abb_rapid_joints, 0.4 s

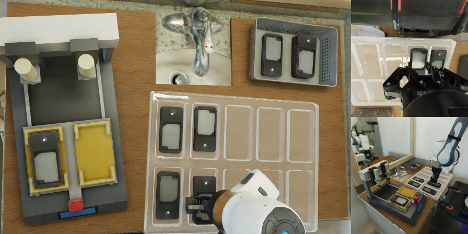R joints -8 1 1 -169 -2 169 -9, 317 -37 55, -2 1 -100, -3 100 1, 54. Camera 435 236 868, 8 -23 -97, 6 -97 23
MoveAbsJ [-7.9,1.0,0.6,-169.0,-2.0,168.9,-8.6], vmax, fine, tool0;
g_MoveTo 54.3;

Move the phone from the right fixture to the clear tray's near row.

MoveAbsJ [-7.8,5.4,-0.7,-167.7,-4.2,173.0,-7.2], vmax, fine, tool0;
g_MoveTo 14.0;
